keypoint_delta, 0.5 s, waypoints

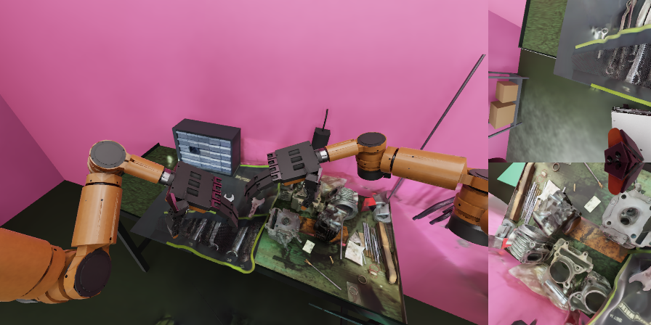R 148 559 486, 20 98 -7, 81 -20 -55, 150, tips -95 -45 167, -184 -207 115, -160 -230 112, -37 -90 43, -19 -109 36. L -167 574 391, -44 88 -16, 64 43 64, 151, tips -95 46 167, -183 207 115, -159 231 111, -36 90 43, -18 109 35. Base. Camera 756, 0 64 77, 100 1 0

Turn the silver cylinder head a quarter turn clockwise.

R530555504501499500500499499t501500500m500500500l500500500 L500500500t501500500m500500500 B500500500
